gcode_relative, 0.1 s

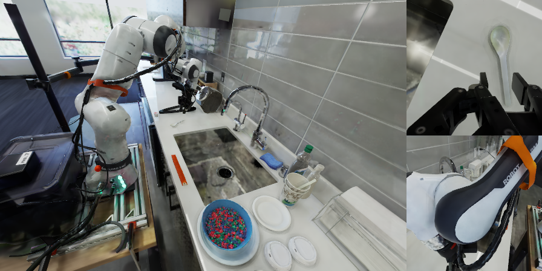R 403 418 104, -31 -12 -94, -42 91 2, 36. Camera 123 -609 634, 33 75 -57, 93 -36 7

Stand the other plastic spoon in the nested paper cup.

G91 G1 X0.0 Y4.4 Z-0.8 A-0.2 B0.4 C0.5 S34.9
